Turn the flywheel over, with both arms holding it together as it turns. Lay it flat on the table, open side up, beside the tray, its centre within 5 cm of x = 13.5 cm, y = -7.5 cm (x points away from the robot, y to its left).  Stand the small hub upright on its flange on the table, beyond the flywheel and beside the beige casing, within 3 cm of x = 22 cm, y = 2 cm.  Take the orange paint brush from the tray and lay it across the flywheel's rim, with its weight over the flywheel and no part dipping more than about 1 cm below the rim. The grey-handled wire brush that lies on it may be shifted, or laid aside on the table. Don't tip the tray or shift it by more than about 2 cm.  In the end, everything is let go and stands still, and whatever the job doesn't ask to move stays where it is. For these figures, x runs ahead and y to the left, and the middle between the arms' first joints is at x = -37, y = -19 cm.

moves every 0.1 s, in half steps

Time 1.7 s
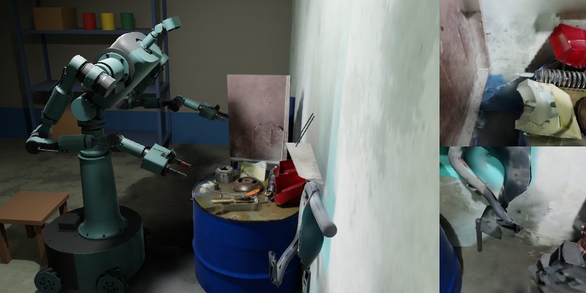C520 R472645577592538488489497401086e333623595 L512655783592536488488497401086e373637798

L503506500499498501500e504502498
R496508499 L510522495492494506500e515510489
R496508499 L519542493485490513500e529518477
R496506499 L529558489478486518500e544524470
R496504499 L537570483473480521500e558528463
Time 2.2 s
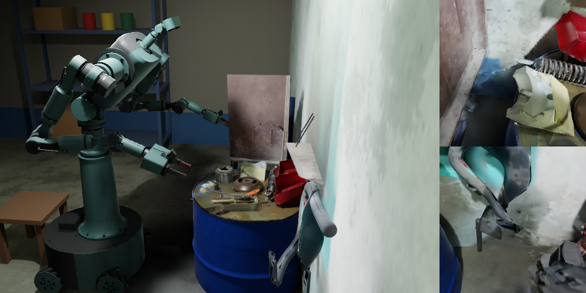C520 R472645577592538488489497401086e333623595 L516666782589546491499483401086e380641794

R496504499 L544580475467476527500e570528455
L548586465463472532500e582528448
L550582454460468532500e591524445
L549576440459468533500e598516440
L549566428459468536500e605508438
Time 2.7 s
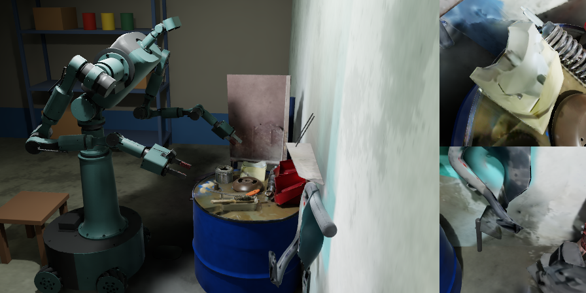C520 R472645577592538488489497401086e333623595 L528689771572569494536456418086e402646780

L544554416461466537500e607500438
L542534406465466536500e609490437
L533522401468468536500e605480438
L529504399472470537500e600472440
L519492401476472535500e594464444
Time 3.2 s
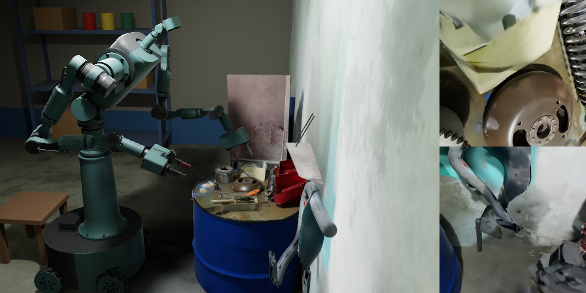C520 R472645577592538488489497401086e333623595 L535698747545589489575456451086e429642765

L514480407482476532500e581462449
L509472416486480528500e570460455
L504470428490484523500e558462460
L501470442494486519500e545466468
L502474456496490513500e531474477
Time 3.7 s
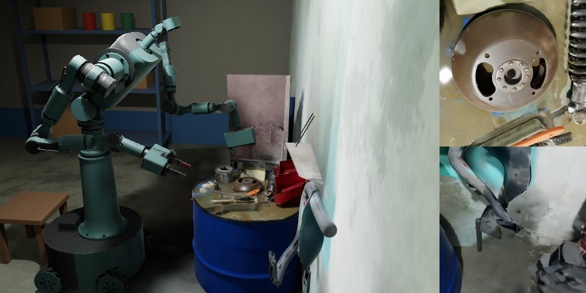C520 R472645577592538488489497401086e333623595 L535693729525596486591472470086e445634755

L502484474497496506500e518486486
L502492489e505494494
L501496493
L500498494
L501498496
L501498496
L501498496
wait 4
L503512494e500500500
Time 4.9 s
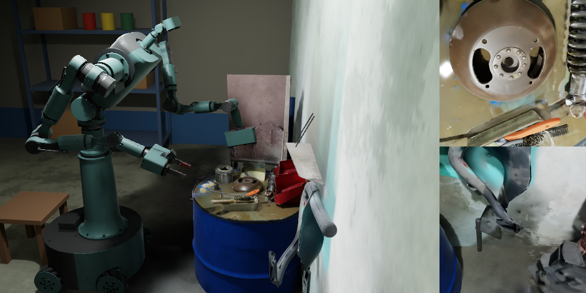C520 R472645577592538488489497401086e333623595 L535692727523596485592473472086e447632753

L507544477500500497500e503498500
L508576461e504500501
L502590456498500496500e506498503
L492584461e503500503
L490556475499500499500e503500503
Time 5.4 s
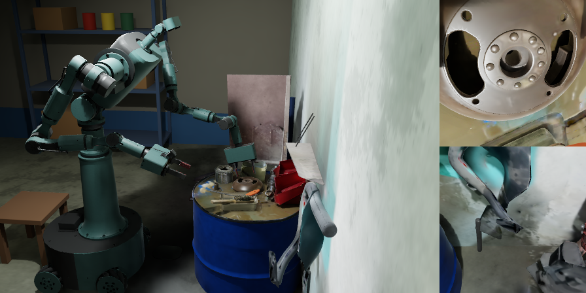C520 R472645577592538488489497401086e333623595 L535712717525595484592471473086e448631753

L497520492e499500501
hold
hold
hold
hold
L500502500500500500477
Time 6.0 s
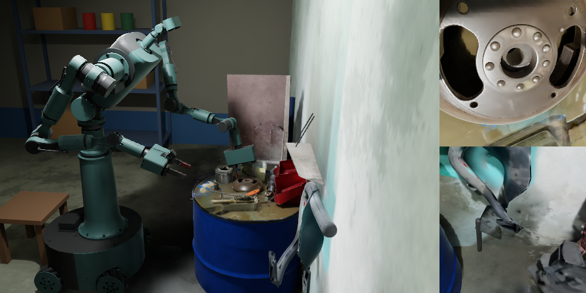C520 R472645577592538488489497401086e333623595 L535713717526595484592471473080e448631754

L500502500500500500477
L503508500500502500490
L504516501
L506514503
L506514500
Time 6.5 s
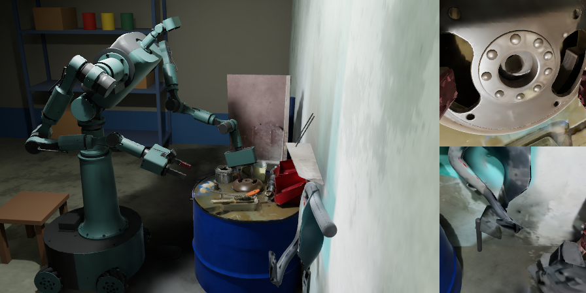C520 R472645577592538488489497401086e333623595 L536716717526595484591470471065e450631754

L504514498
L504512498
L504512498
L504512498
L503510497
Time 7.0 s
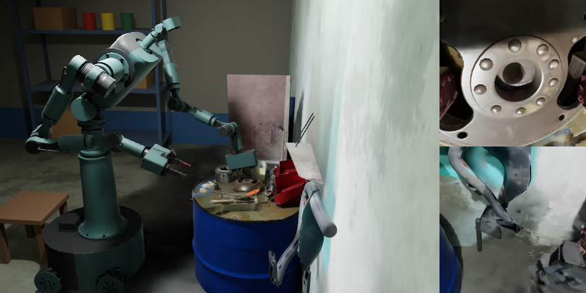C520 R472645577592538488489497401086e333623595 L537719716526595484591470471065e453630755

L503508497
L504508498e512500514
L503508500e512500514
L503506500
L501504499
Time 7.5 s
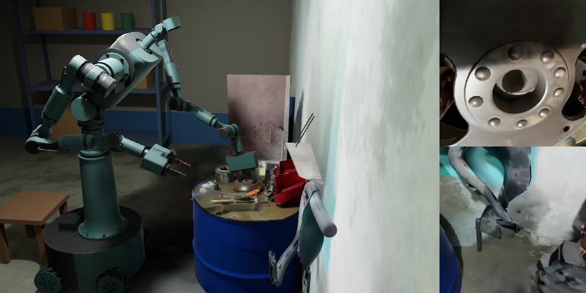C520 R472645577592538488489497401086e333623595 L537721716526595484591470472065e455629757

L501504499
L503506500
L503508500
L503508500
L501506499
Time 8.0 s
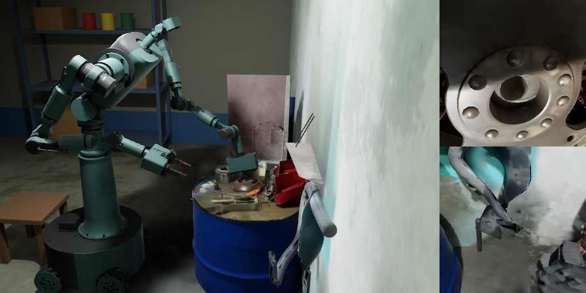C520 R472645577592538488489497401086e333623595 L538723716526595484591470472065e457628757

L501506499
L503506500
L503506500
hold
Le505502510
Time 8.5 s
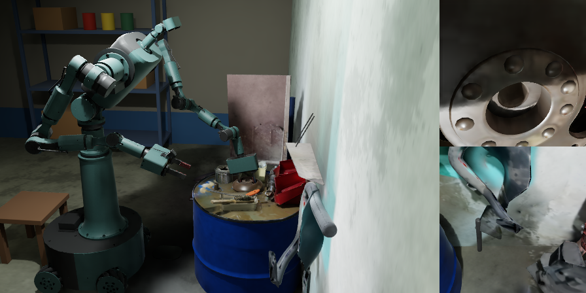C520 R472645577592538488489497401086e333623595 L538724715526595484591470472065e458627757

Le505504510
hold
hold
hold
hold
L500500500500502500460
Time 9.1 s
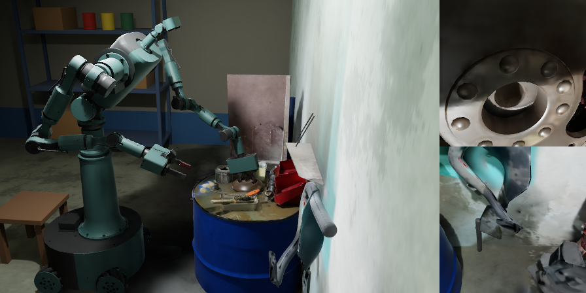C520 R472645577592538488489497401086e333623595 L538724715526595484591470472061e459627758

L500500500500500500460
L500500500500500500460
L500500500500500500460
L500500500500500500460
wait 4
L504492496
L509482490
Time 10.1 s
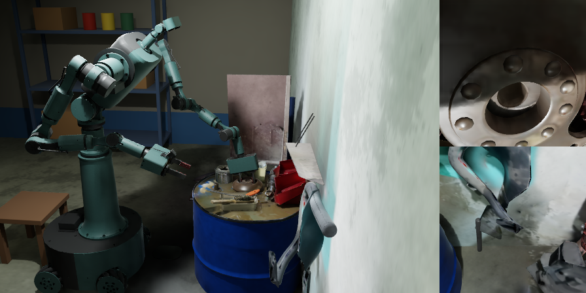C520 R472645577592538488489497401086e333623595 L538724715525596484592471472057e459627758

L505482494500508500490
L504480496499516499490
L500474494500520500490
L497470492500524500490
L495462485499530499490
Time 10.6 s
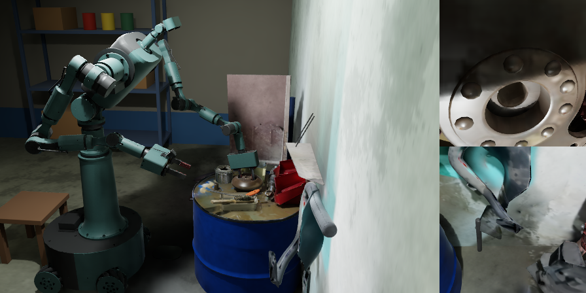C520 R472645577592538488489497401086e333623595 L537717714521596479585472455057e458628759

L492458479499532499490
L487454472500532500490
L484448470500532500490
L481444464499532499490
L481442458499532499490
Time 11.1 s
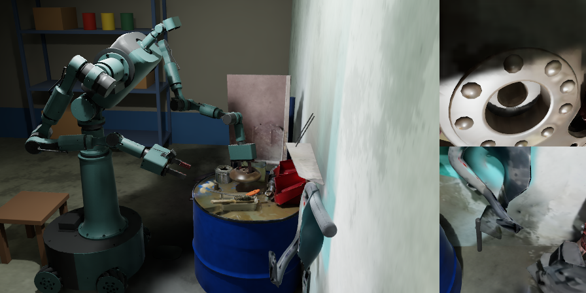C520 R472645577592538488489497401086e333623595 L533704706514596474566472431057e458628758

L476440452500534500490
L472436448500534500490
L472432442499532501490
L470432441500530500490
L470432438499530499490
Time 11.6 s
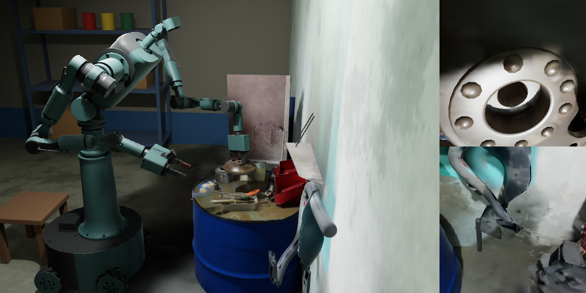C520 R472645577592538488489497401086e333623595 L525687692504596471542472414057e460624753

L467432438499528499490
L473444449499522499490
L479456457499518499490
L492476476500508500490e497484476
L500492492e495492485
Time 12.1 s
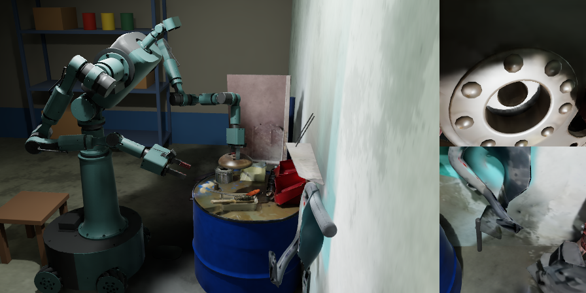C520 R472645577592538488489497401086e333623595 L519677681499595470528472408057e461619746

hold
hold
L501496499
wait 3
R503504503503500500500e503502500
R511510515508500497500e507506501
R520518532515498495500e513512504
R528528547522498493500e519518506
